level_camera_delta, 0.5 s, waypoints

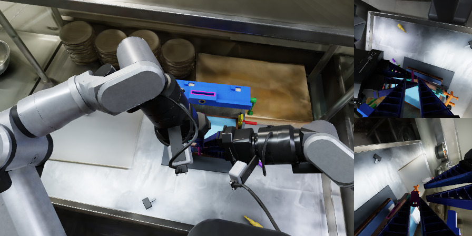R 60 607 265, -88 47 9, -40 -82 40, 17. L 49 574 249, 41 89 -20, -91 40 -9, 24. Camera 851, 0 86 51, 100 0 0

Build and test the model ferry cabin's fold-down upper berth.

R500500500500500500483 L509522496500501500501
